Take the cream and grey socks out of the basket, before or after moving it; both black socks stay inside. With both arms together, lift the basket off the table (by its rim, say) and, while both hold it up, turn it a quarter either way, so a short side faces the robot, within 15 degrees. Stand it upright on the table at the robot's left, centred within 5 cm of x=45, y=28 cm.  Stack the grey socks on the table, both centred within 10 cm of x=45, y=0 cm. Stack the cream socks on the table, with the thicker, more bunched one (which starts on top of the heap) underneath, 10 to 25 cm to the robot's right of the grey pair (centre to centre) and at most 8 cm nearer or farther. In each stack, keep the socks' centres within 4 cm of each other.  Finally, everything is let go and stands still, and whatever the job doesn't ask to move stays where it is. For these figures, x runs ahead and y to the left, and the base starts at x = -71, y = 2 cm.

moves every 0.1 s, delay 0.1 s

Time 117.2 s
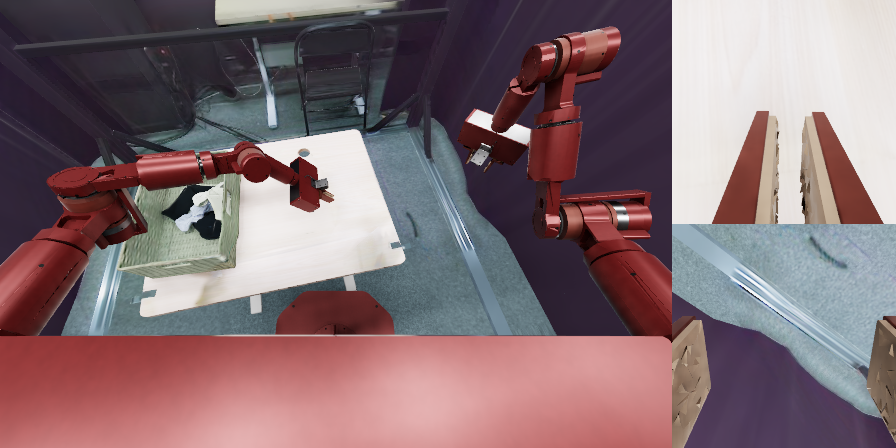C564 R604628355523597510427511567046e611601296 L500658346566575506508501400005e394583305 E500564

L500501500499500500506
hold
L500500499500500500506
L500500499
hold
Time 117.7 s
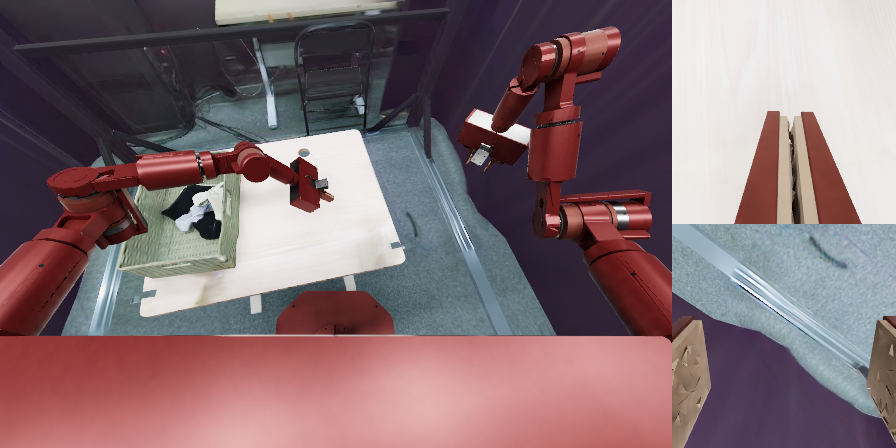C564 R604628355523597510427511567046e611601296 L500658346566575505508500400000e394583305 E500564

hold
hold
hold
L500495500500500500540
L500489500500500500540
L500490500500500500530
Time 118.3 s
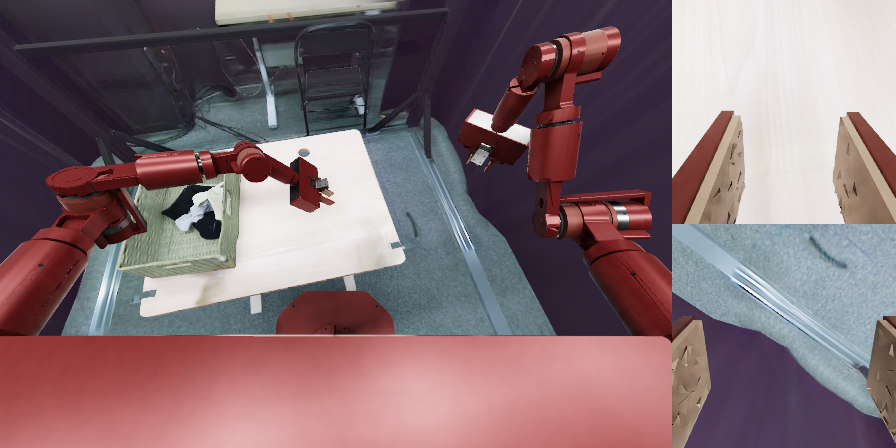C564 R604628355523597510427511567046e611601296 L500656346566575505508500400033e394582305 E500564

L500490500500500500515
L500488500
L500490501
L500495501
hold
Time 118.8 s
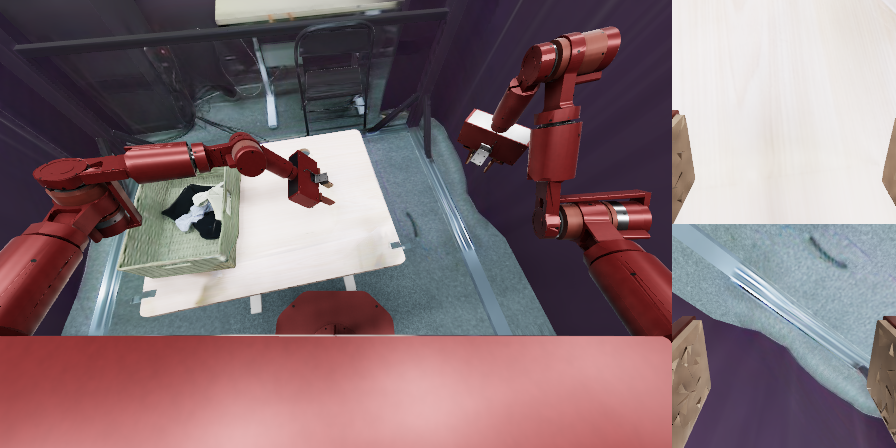C564 R604628355523597510427511567046e611601296 L500651346566575505508501400055e393579306 E500564

hold
hold
L499501499e500500500
L496501499498499501500e498500500
L491501498496497502500e496500500
L487500497495495502500e492500499
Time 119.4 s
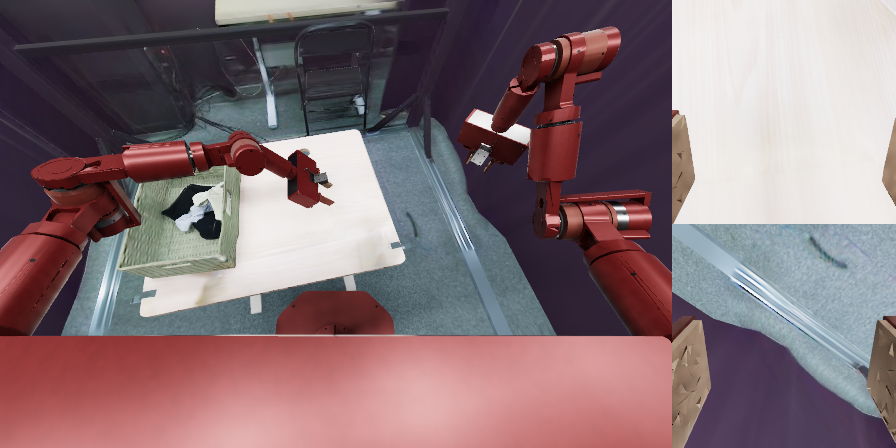C564 R604628355523597510427511567046e611601296 L499651345565576505509498400055e392579306 E500564

L484500498494494503500e490499498
L480501498493493504500e488499498
L476500497493491505500e485499497
L472499497492489505500e483499496
L469498498492488506500e481498496
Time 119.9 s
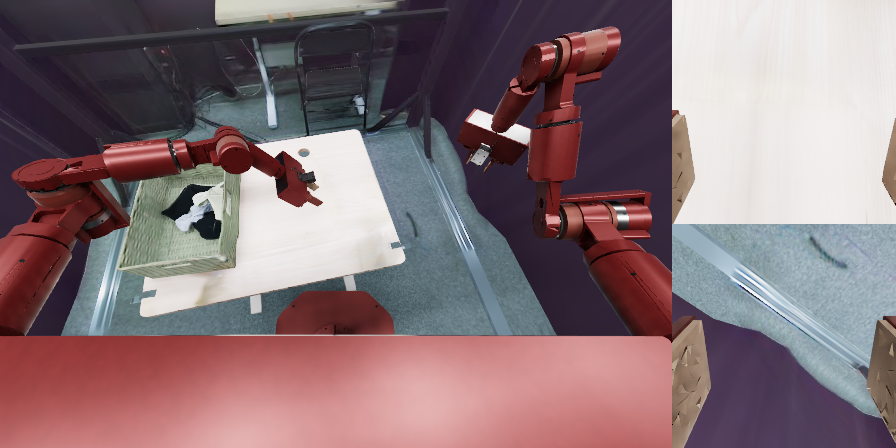C564 R604628355523597510427511567046e611601296 L488650344558581504525487404055e386578305 E500564

L466498498492487507500e481498495
L464498498492485507500e479498494
L461497499492483507500e478498493
L459495499493483507500e478497492
L458494500494482507500e478497491
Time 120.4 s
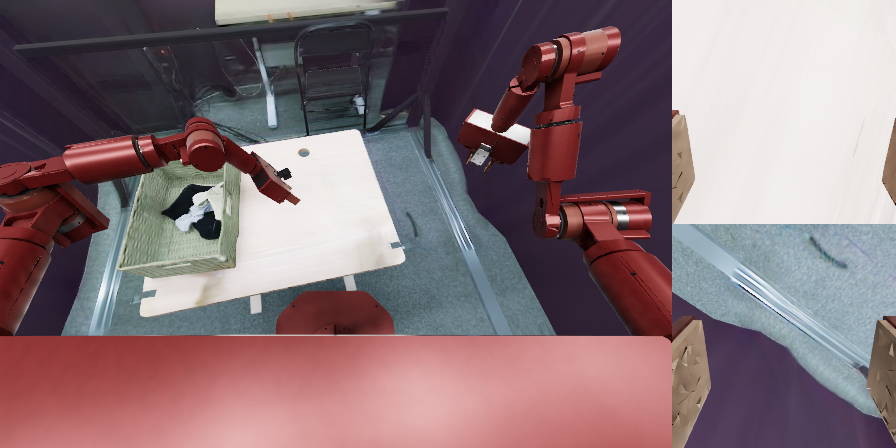C564 R604628355523597510427511567046e611601296 L469648343546589506554478419055e375577302 E500564

L457493501495480507500e478497490
L456492502496479508500e478497490
L455491502497479507500e479497490
L455490501498479507500e479497488
L455489501499478506500e480496488
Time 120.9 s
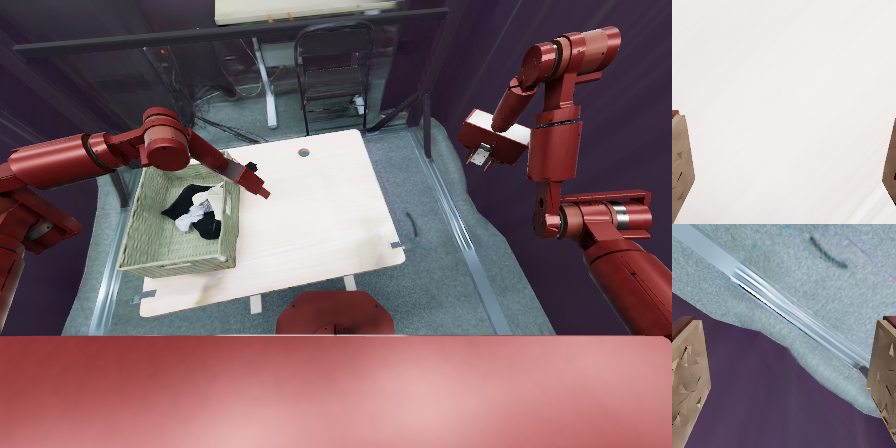C564 R604628355523597510427511567046e611601296 L443643344527595514586483453055e362575296 E500564

L457488502500478506500e481496488
L458487501501478506500e483497488
L460487500502479504500e483497488
L462487501503481504500e484497488
L465487500503482504500e487497490
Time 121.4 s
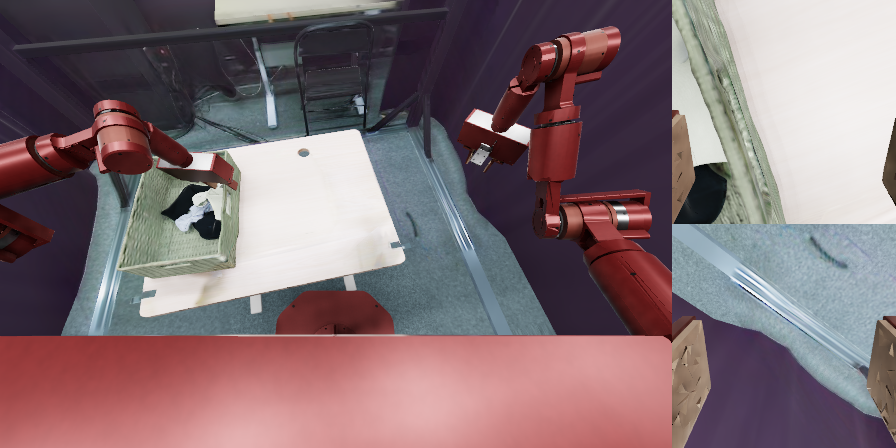C564 R604628355523597510427511567046e611601296 L422636345512596524599491488055e354573290 E500564

L469488500503483503500e488497490
L473490500503485502500e489498491
L477491499503488502500e491498492
L482492499502491501500e493499494
L488494499502493501500e495499496
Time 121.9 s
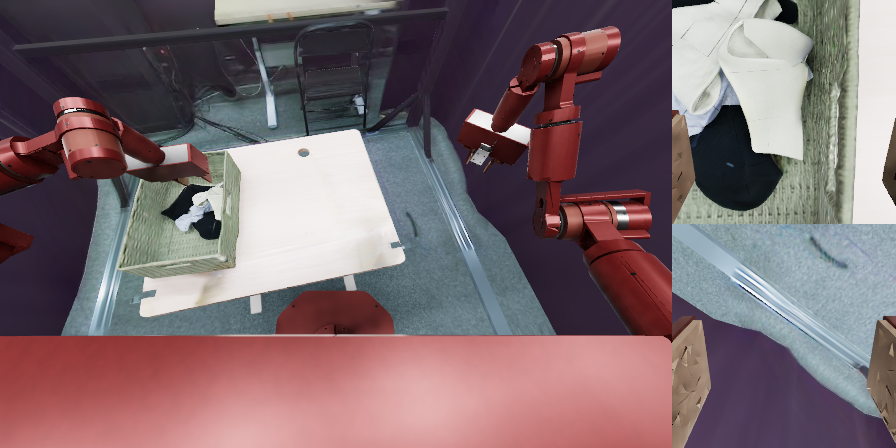C564 R604628355523597510427511567046e611601296 L407629345499595531598495518055e348572285 E500564

L493498499501496501500e497500498
L497500500e499500499
hold
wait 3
L501504498499501498500e498502497
L504511494497502493500e493506490
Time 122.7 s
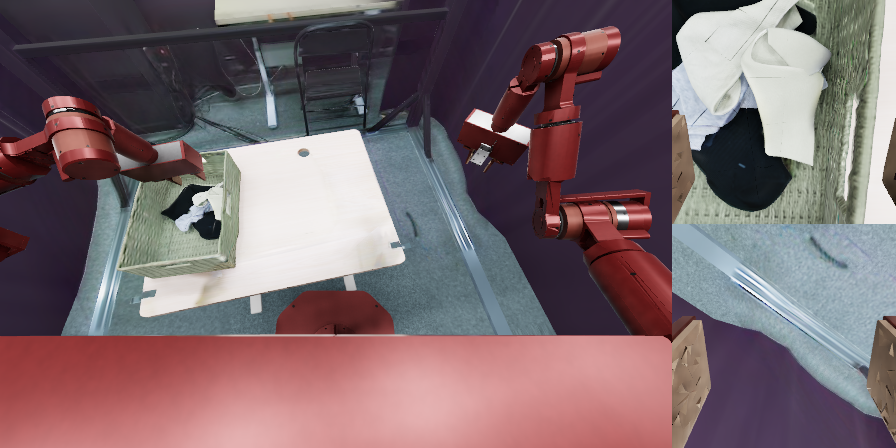C564 R604628355523597510427511567046e611601296 L405629345498595532598495520055e346572282 E500564

L507519489495503488500e488511482
L509524486495503484500e484514474
L508524486496502481500e481514467
L504519488498501479500e479512462
L498513492501499479500e479509459
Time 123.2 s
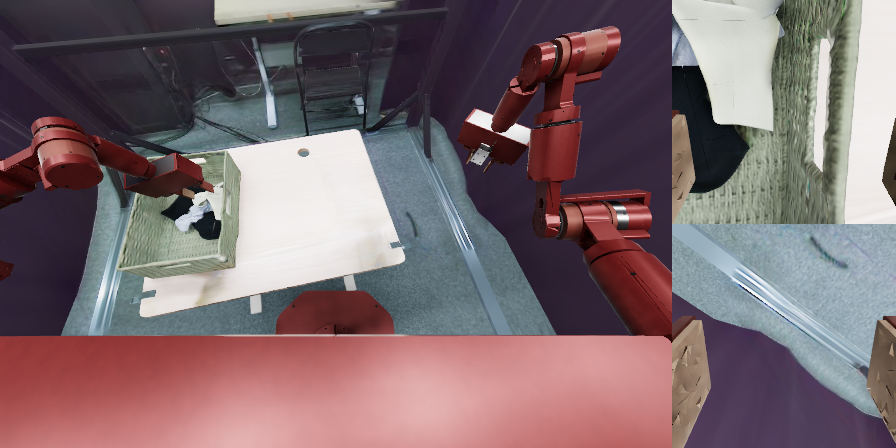C564 R604628355523597510427511567046e611601296 L410639339530592525593465516055e338577269 E500564

L492507496503496481500e481505459
L487503500505495484500e484501463
L484499504506495488500e487498468
L484498504505494492500e491497476
L490499502503496495500e495498485
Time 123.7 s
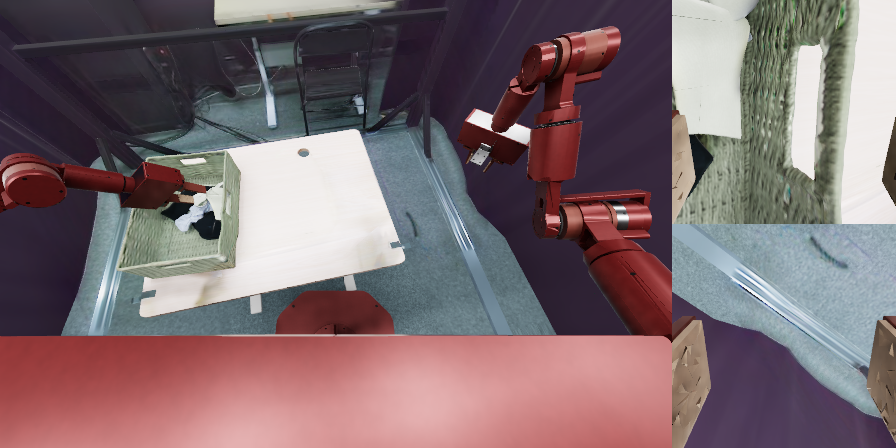C564 R604628355523597510427511567046e611601296 L404639339550579536579441517055e331578253 E500564

L496501500e498499495
hold
hold
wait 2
L501505500e501502500
L502518499500501497500e502508498
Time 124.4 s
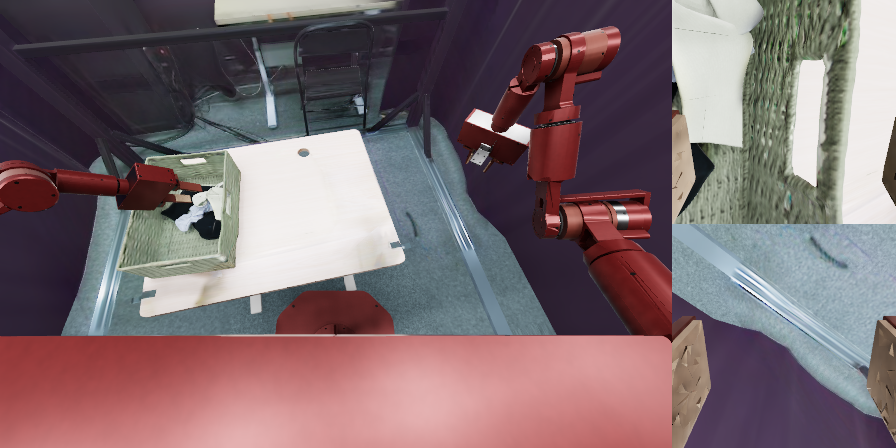C564 R604628355523597510427511567046e611601296 L402639340552576538577439518055e330579249 E500564

L502531498500502493500e504514496
L500538497500500492500e505517494
L497535497500498494500e505516493
L497525496499498497500e503511495
L499511497e501504498
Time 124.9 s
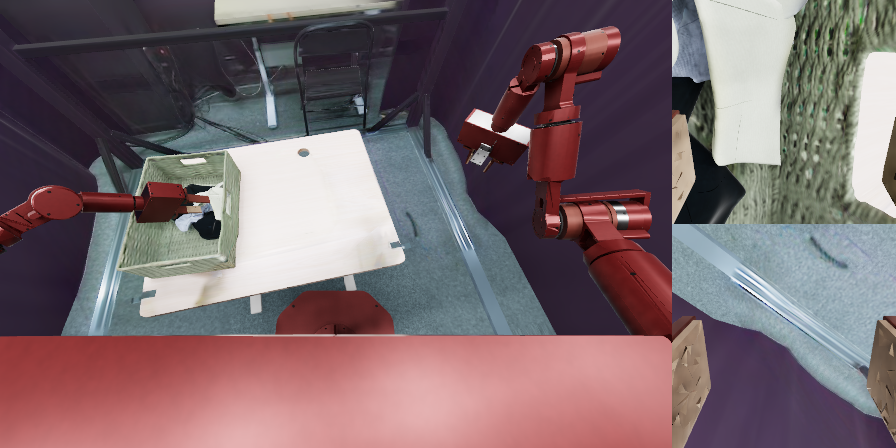C564 R604628355523597510427511567046e611601296 L402655339559571539571431517055e331584247 E500564

L500503499
hold
hold
hold
L503506500500502500489
L505510501500504500489
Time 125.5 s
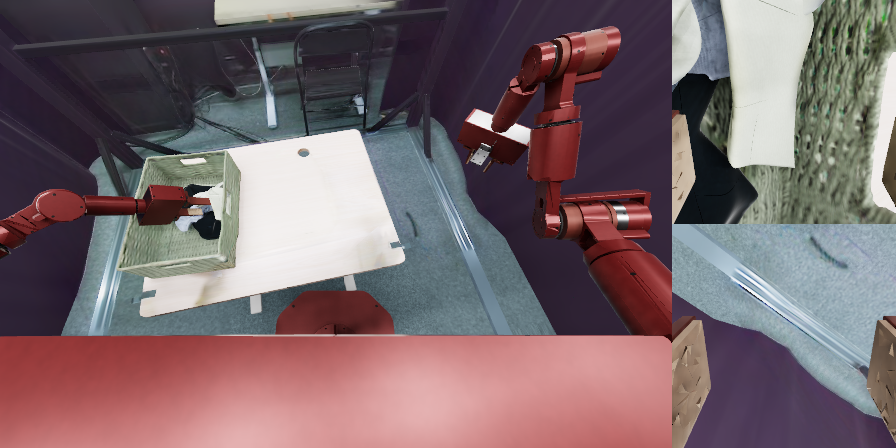C564 R604628355523597510427511567046e611601296 L402656339560570539571431516052e332586247 E500564

L505510501500504500500
L505510501500504500490
L505509501500503500490
L505508501500503500500
L505507501499503501500
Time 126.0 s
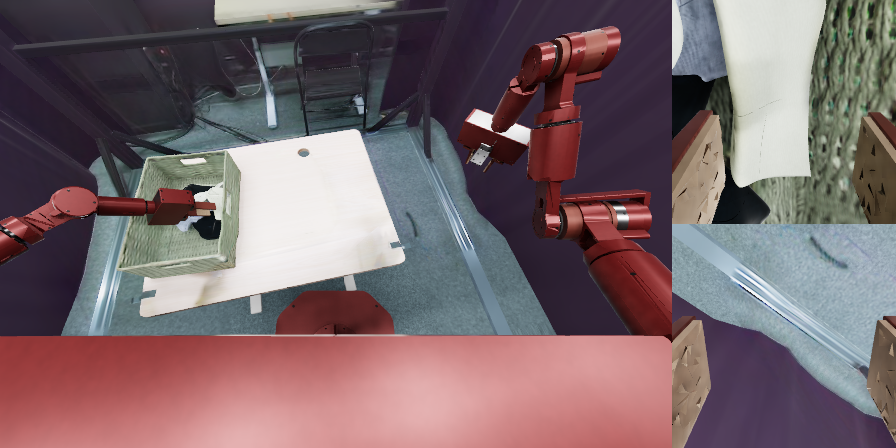C564 R604628355523597510427511567046e611601296 L405662339562570534572431510037e335589250 E500564

L502504501
L502504501
L503505501
L504505501
L504505501
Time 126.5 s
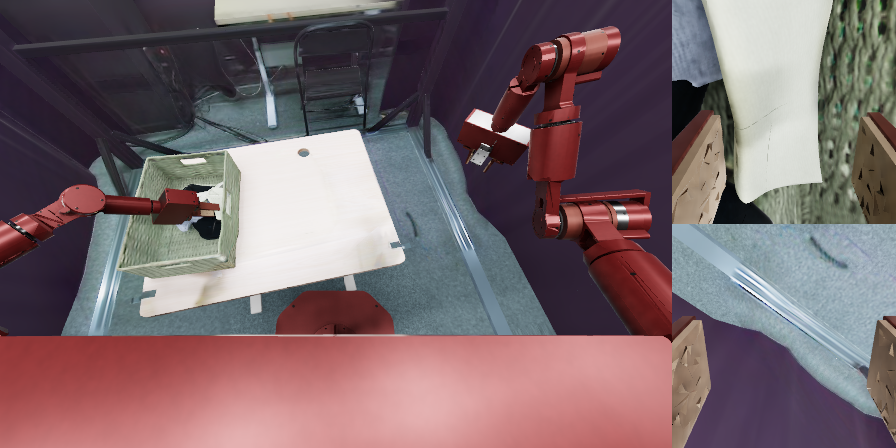C564 R604628355523597510427511567046e611601296 L406664340562571533572432510036e336591252 E500564

L502505501
L502504501
L502503500
L502503501
L502503501
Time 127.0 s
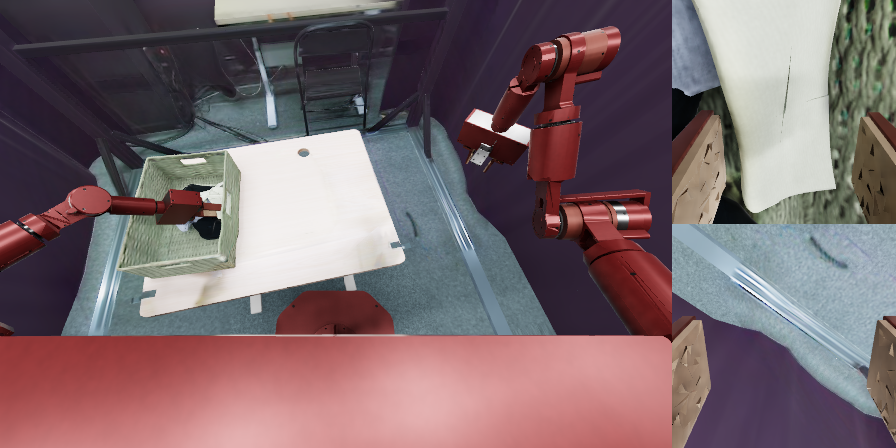C564 R604628355523597510427511567046e611601296 L407665340562571533572432510036e337592253 E500564

L503503500
L502503501
L502503501
L502503500
L502503500
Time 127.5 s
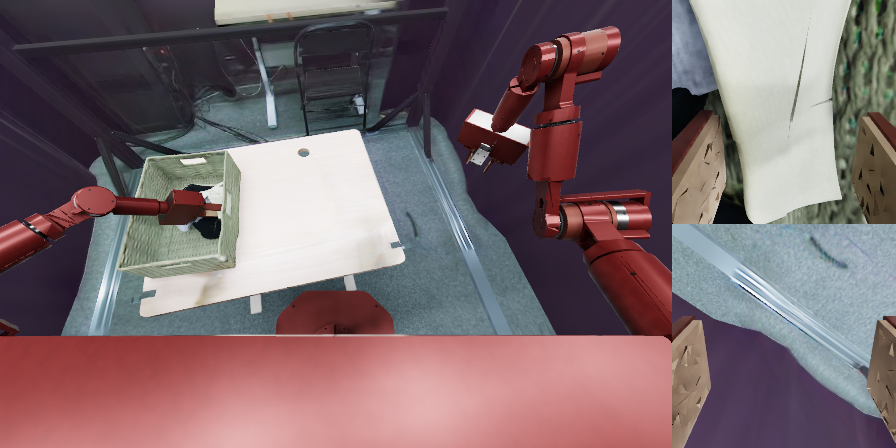C564 R604628355523597510427511567046e611601296 L408667341562571533572432510036e338593254 E500564

L502503501
L502503501
L502503500
L502503500
L502502501
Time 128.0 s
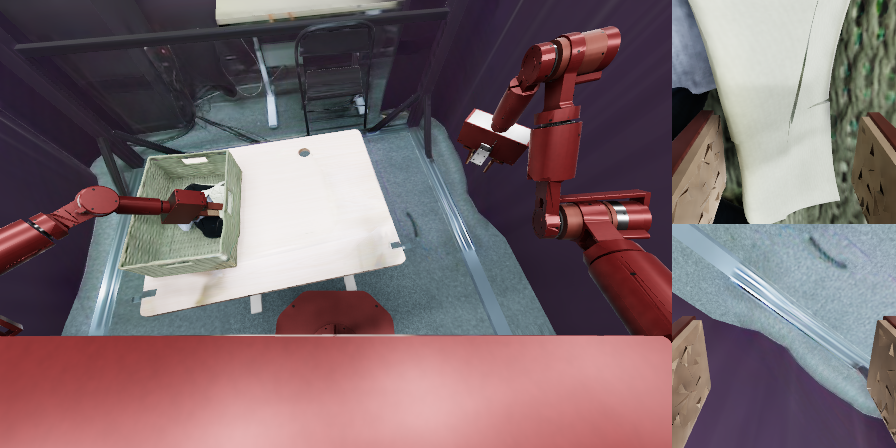C564 R604628355523597510427511567046e611601296 L409667342562571534572432510036e338593254 E500564

hold
hold
hold
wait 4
L498502499499500503494
L496504499498499506494
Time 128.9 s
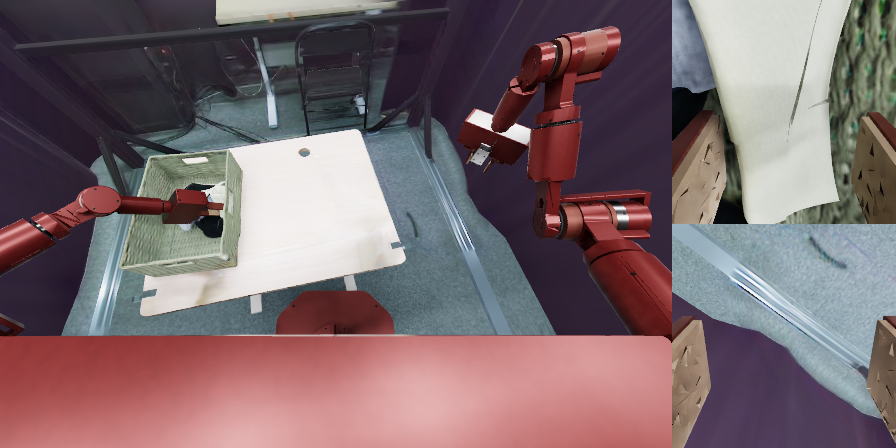C564 R604628355523597510427511567046e611601296 L409668342561572533573433511033e339593255 E500564

L497504500498499507489
L497504500498499507489
L497503499498499507489
L497504499498499507489
L498503500499500504491
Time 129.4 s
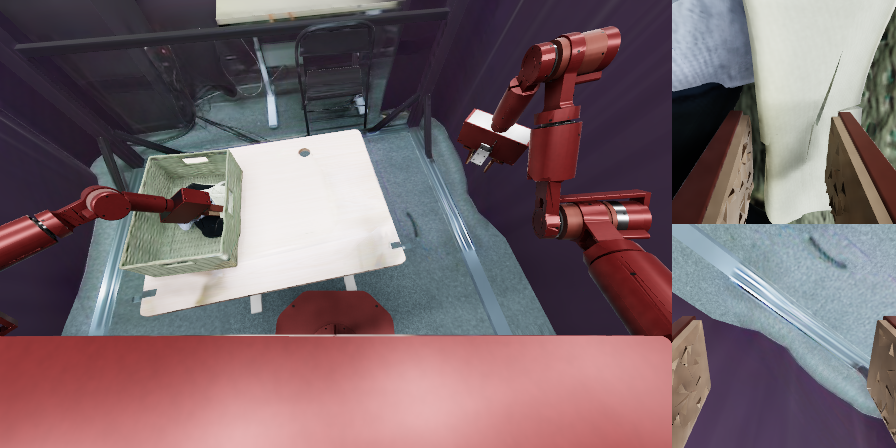C564 R604628355523597510427511567046e611601296 L408669342550580532581443516019e338591258 E500564

L499501500500501501493
L499501499500500500494
L500501500500500500494
L500501500499500500504
hold
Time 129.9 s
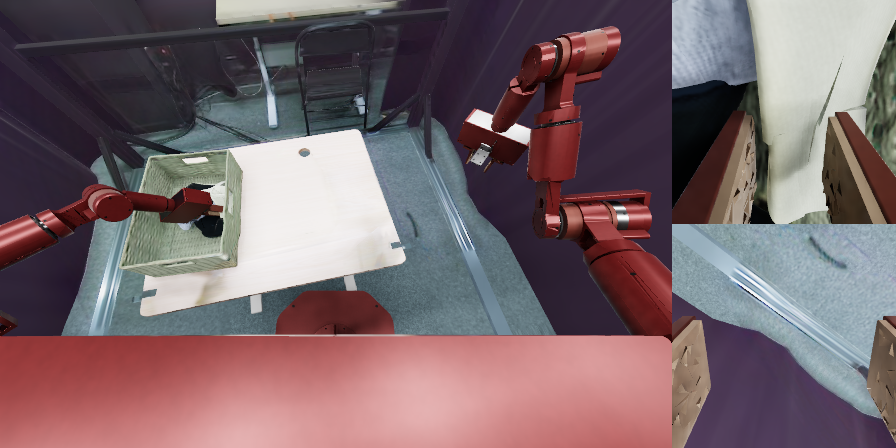C564 R604628355523597510427511567046e611601296 L408670342550581532581444515018e338591258 E500564

hold
L497497499
L495493498
L494491498
L493490498
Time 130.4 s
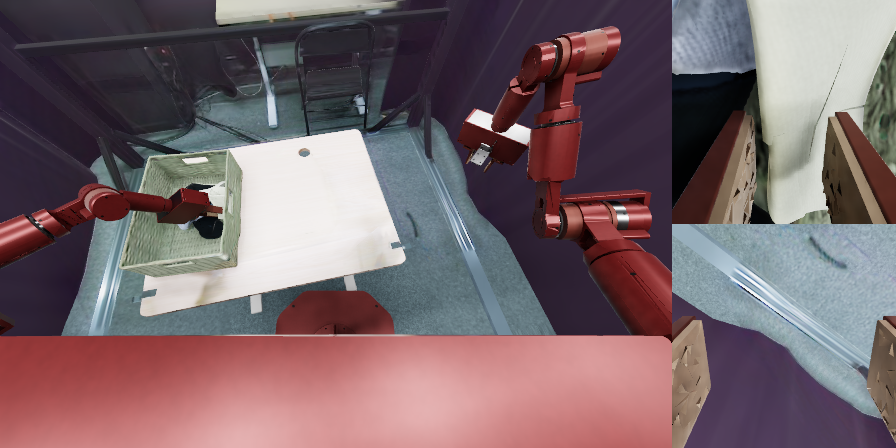C564 R604628355523597510427511567046e611601296 L406668340549581531582445516018e338590257 E500564

L496494499
hold
hold
hold
hold
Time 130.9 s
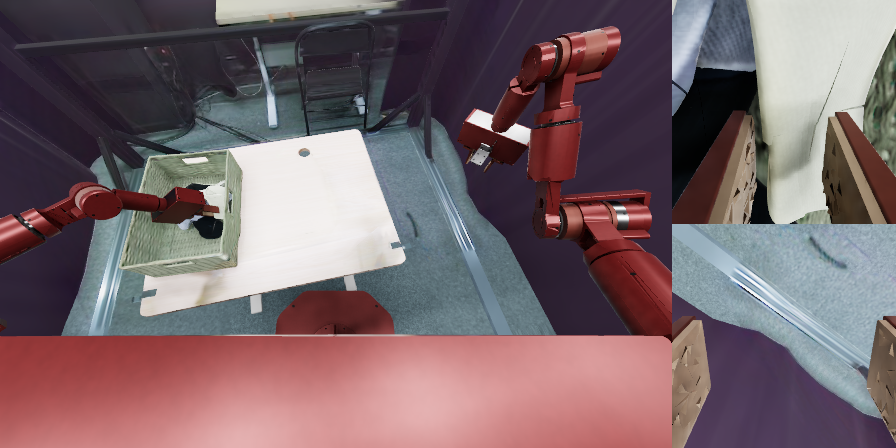C564 R604628355523597510427511567046e611601296 L404667340549581531582445516018e336588256 E500564

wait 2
L498495499
L496490498
L494488499
L496492499
L494494498
L490494496
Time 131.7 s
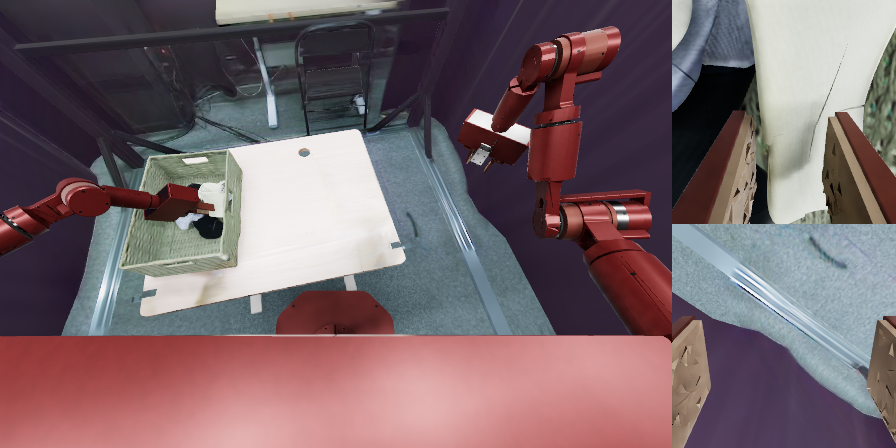C564 R604628355523597510427511567046e611601296 L402662339549581531582444516018e334586254 E500564

L489493496
L489493496
L490494497
L495498499
hold
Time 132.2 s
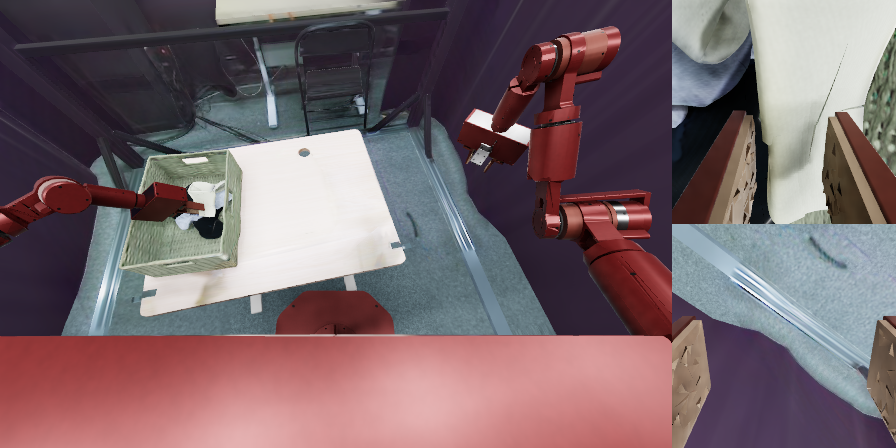C564 R604628355523597510427511567046e611601296 L397658338549581531582444516018e332583252 E500564

hold
hold
L501479502e498494501
L502434505500500499500e493482502
L500406502e490474502
L498425497501501501500e493480501
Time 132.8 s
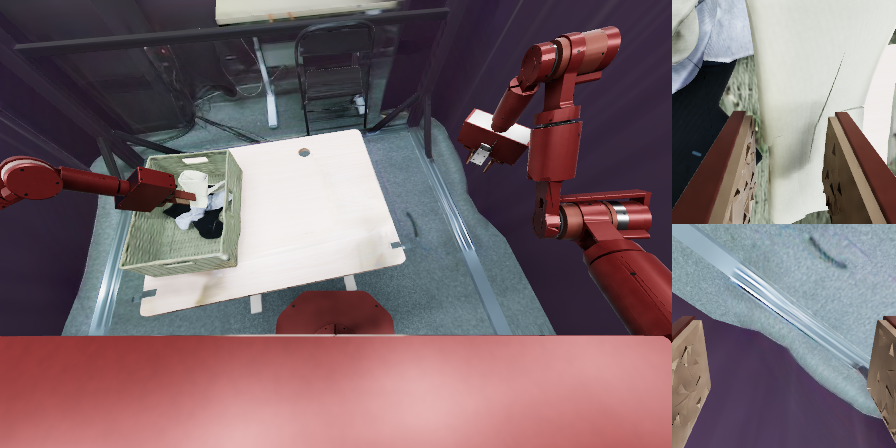C564 R604628355523597510427511567046e611601296 L398640338550581530581444516018e331579252 E500564

L498468498e497492501
L499494500
hold
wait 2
L507502500e502503504
L526504501498499499500e507509514
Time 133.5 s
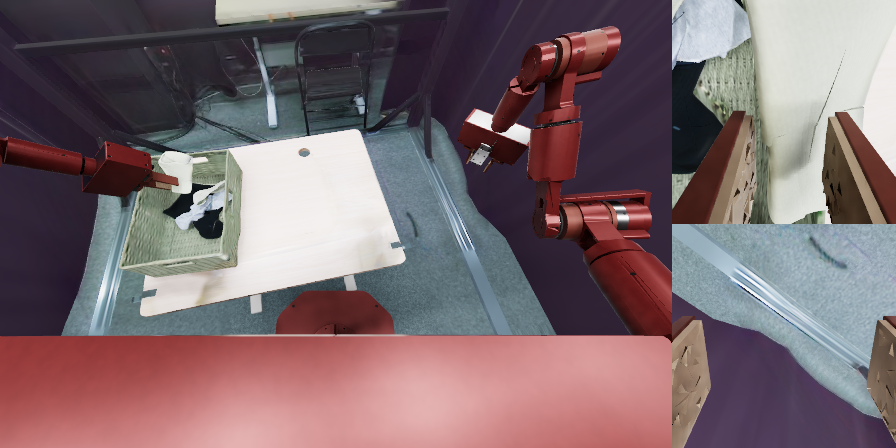C564 R604628355523597510427511567046e611601296 L397625338550581531582444515018e330575253 E500564

L546505502497499499500e515515526
L560503501497499498500e520519533
L562499499498499497500e523519532
L554496498499500497500e521516527
L535496499e514510517
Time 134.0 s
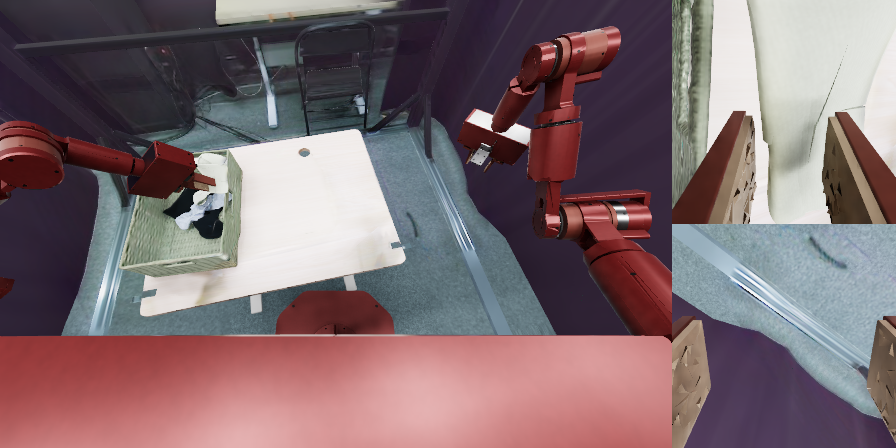C564 R604628355523597510427511567046e611601296 L423626338552581529579442521018e337583265 E500564

L513499500e506504506
L502500500
hold
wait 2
L506506503500499499500e503504502
L520519509498498498500e514514510
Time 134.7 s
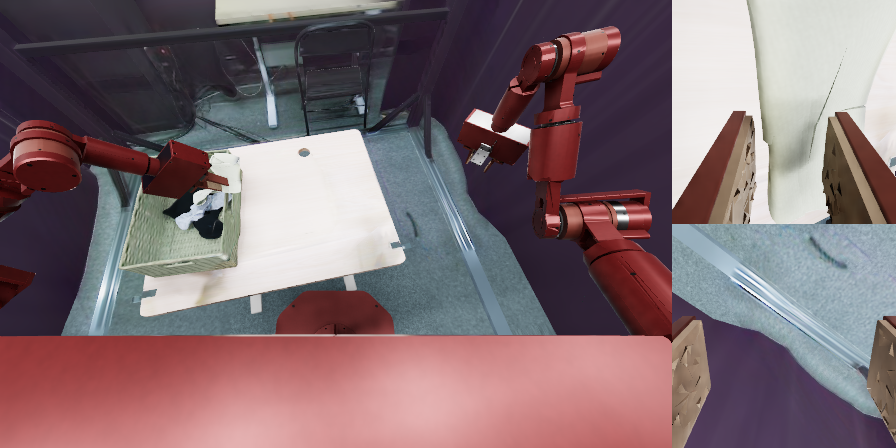C564 R604628355523597510427511567046e611601296 L430626338553580529578441521018e344588271 E500564

L539535514497497498500e529525520
L559548514496497497500e543534524
L574555508496497496500e555540523
L583555498496498496500e561540517
L587549489497500497500e564537512
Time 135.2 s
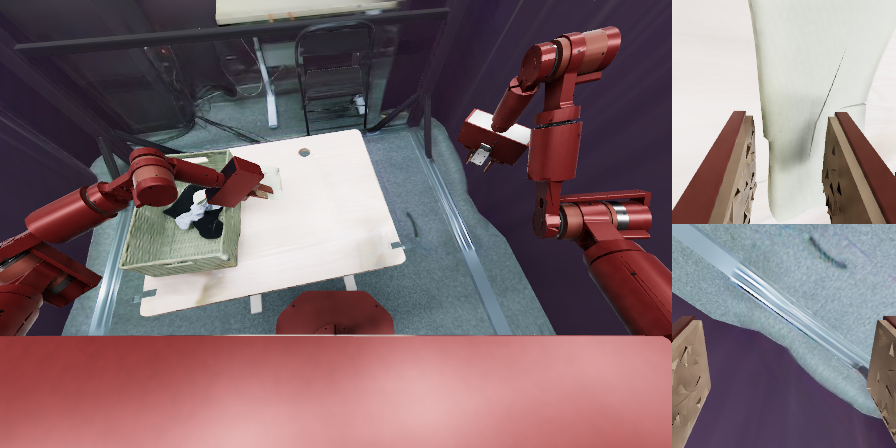C564 R604628355523597510427511567046e611601296 L463651343555579527573438530018e364602279 E500564

L580538484499501497500e559531505
L566526482500501497500e547523500
L541514487e530513499
L516505494e511505499
L503501499
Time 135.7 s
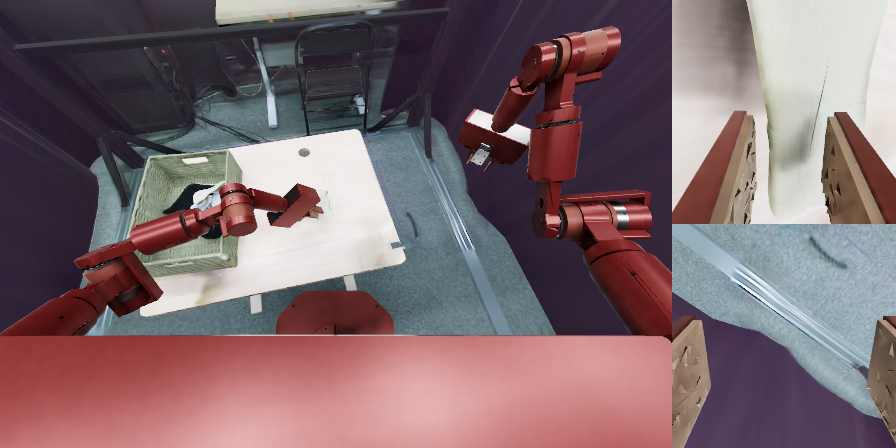C564 R604628355523597510427511567046e611601296 L491663336558577526571436530018e386613281 E500564

hold
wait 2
L500504500
L500506500
L500507499
L500506500
